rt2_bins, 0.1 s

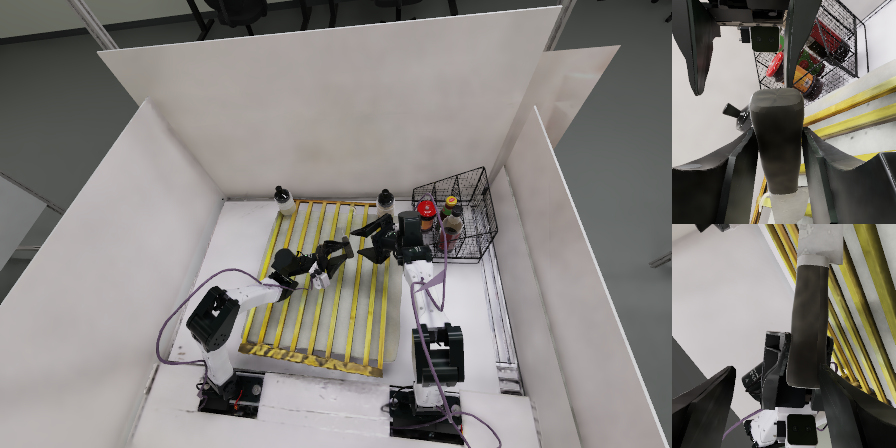R 421 -110 243, 44 75 -48, -49 -25 -84, 67. L 404 -66 209, 19 -98 10, -57 -19 -80, 33. Camera -12 -196 1064, 51 17 -84, 9 -99 -14

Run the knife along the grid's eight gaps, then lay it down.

0 128 128 128 128 128 128 70 128 128 131 126 126 128 255
